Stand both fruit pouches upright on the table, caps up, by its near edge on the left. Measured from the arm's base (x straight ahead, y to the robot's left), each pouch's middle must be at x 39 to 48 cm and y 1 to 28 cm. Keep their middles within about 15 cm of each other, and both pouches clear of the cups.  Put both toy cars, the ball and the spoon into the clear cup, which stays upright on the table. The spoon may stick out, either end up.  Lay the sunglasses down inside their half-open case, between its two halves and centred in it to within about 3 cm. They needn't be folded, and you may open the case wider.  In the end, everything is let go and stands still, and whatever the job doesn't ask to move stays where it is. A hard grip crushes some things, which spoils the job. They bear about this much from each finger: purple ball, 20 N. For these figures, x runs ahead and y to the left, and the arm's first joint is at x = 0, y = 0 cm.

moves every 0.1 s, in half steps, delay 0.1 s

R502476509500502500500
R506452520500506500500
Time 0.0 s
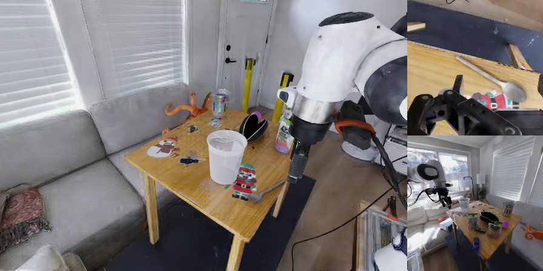C532 R560590353504600508457509410088e672505316

R515448546498518502464
R524450572498528502464
R528460583498532502466
R532470588498536502475
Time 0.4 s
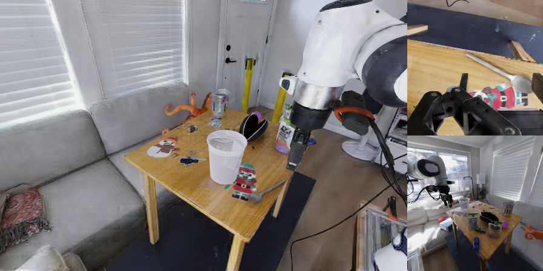C532 R562584361503600506449507415068e672505315

R532476588500538502484
R532478588500538502494
R533478590500538500500
R533478592500538500500
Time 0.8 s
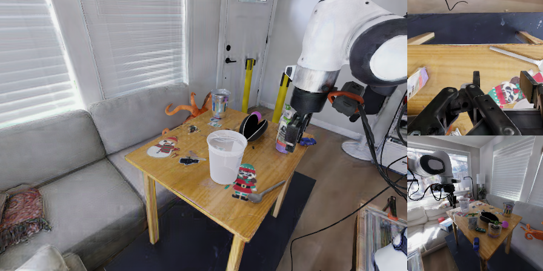C532 R566582374502600504434504425052e671505316

R530478594500538498500
R530478594498538498500
R528480595498538498500
R528480595498538498500
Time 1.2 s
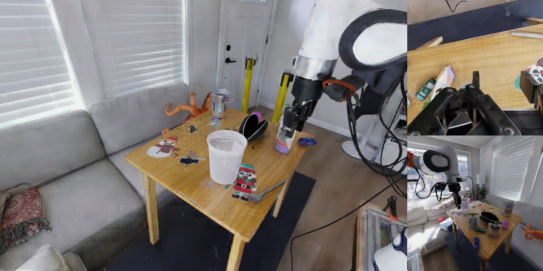C532 R571580387500600502421502439053e669505317

R528480595498538498500
R525482589498536498500
R523482580498532498500
R519484567498526498500
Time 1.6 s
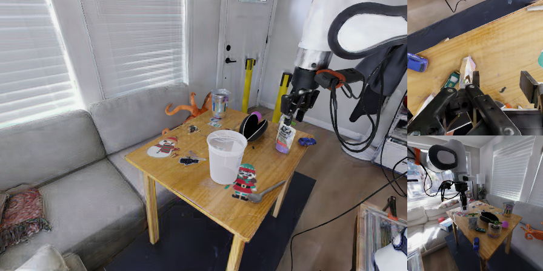C532 R575578400499600501411499454053e666504320

R513488547499518496500
R511488539499516496500
R510488533499514496500
R512488533501514496500
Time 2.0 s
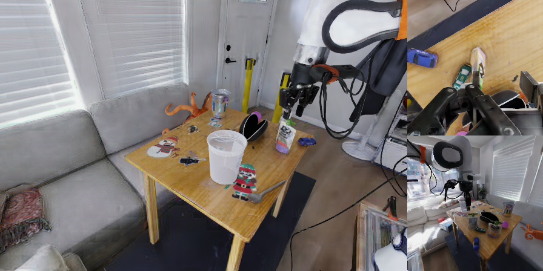C532 R576577406498600500408498461053e663503322

R512490531501512496500
R513490529501512496500
R511490527499510496500
R511490527499510496500
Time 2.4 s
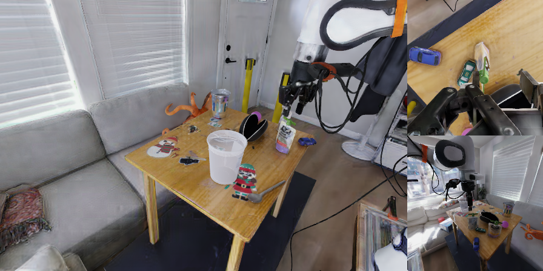C532 R577577410498600500406498466053e662503323

R511490527499510496500
R508492520501508496500
R507494514501506496500
R506494509501504496500
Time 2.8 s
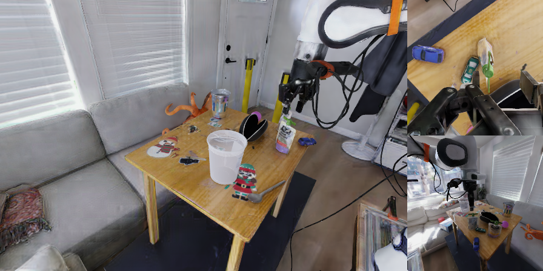C532 R578576412498600500405498469053e661503324

R506494509501504496500
R506494509
R506494509
R505494507
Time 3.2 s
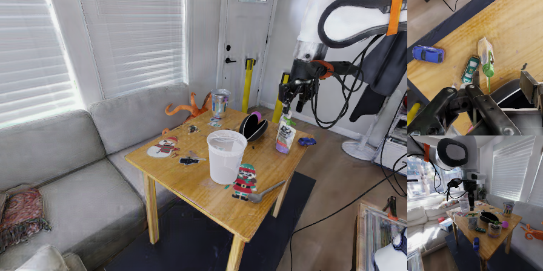C532 R578576412498600500405498470053e661503325

R503496505
R502498502
hold
hold
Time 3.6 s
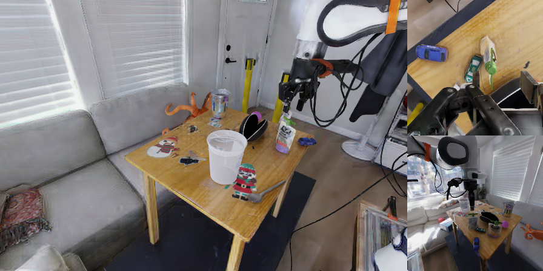C532 R578575413500600500405499470053e661503325

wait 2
R500520500500498500500
R502542502500496500500
R501562504500492500500
R501572506502492500500
R501572506502490502500
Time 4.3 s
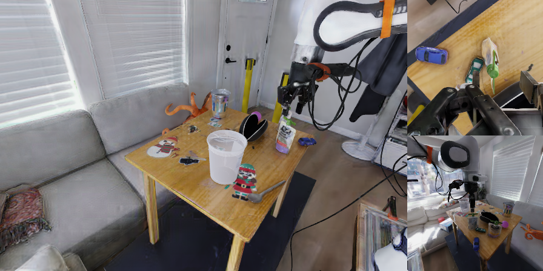C532 R579581413501600499405501470053e659503326

R501562504503490505500
R501544504503490505500
R502534502503490505500
R502530502503492505500
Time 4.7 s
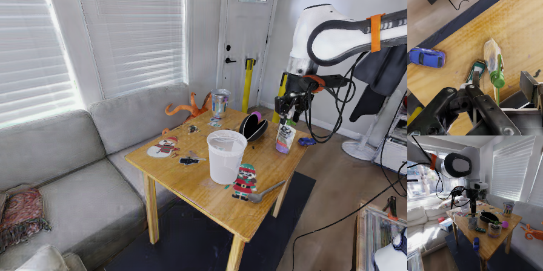C532 R579588414502600498405501468053e658503328

R500530502503492505500
R499530504503492505500
R499530504503492505500
R501530504503492505500
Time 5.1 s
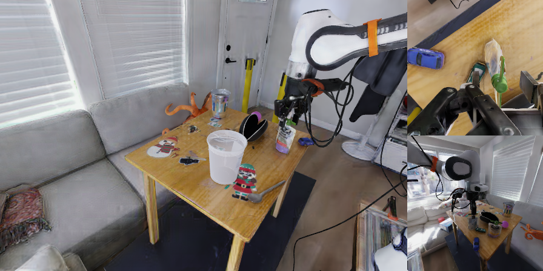C532 R579591414502600498406501467053e658503328

R502528502505492505500
R500522502505492505500
R500516500503494505500
R500510500503494505460
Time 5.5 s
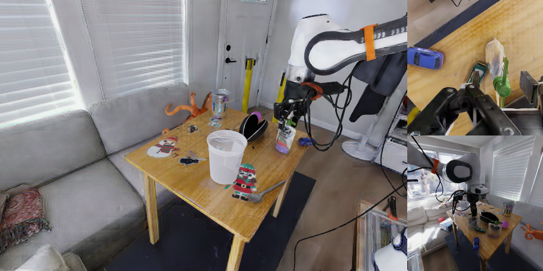C532 R579593415502600498406501466053e658503329

R500510500503494505460
R500510500503494505460
R500510500503494505460
R500508498503496505469
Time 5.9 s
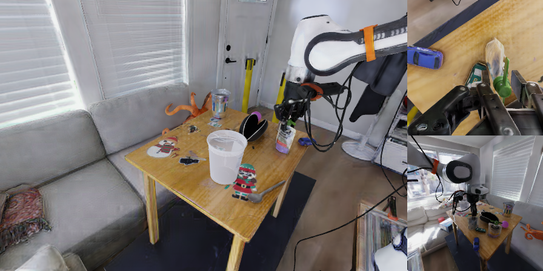C532 R579594415502600499406501465023e658503329

R501504496501498504477
R503502495502498502483
R501502494500500502483
R501502496500500502483
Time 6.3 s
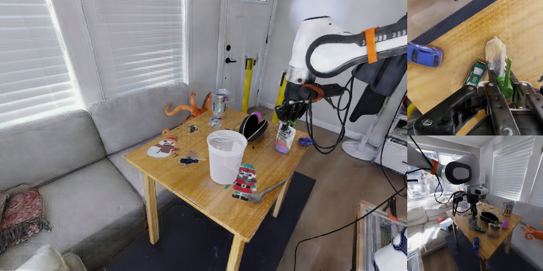C532 R579594415500600500407500464018e658503328

R501502496
R499502496
R499502496
R499502496
